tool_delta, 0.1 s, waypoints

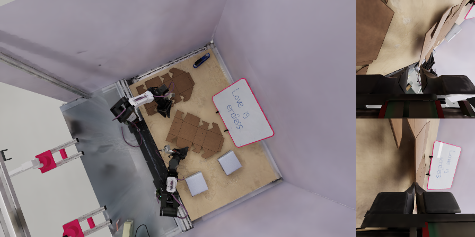R 59 1431 -80, 36 43 83, 36 -88 30, 2. L -76 1407 150, 50 69 -53, 75 -65 -14, 35. Camera 1490, 0 100 9, 100 0 0

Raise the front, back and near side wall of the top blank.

R500503499499501500498 L511511514480498511501
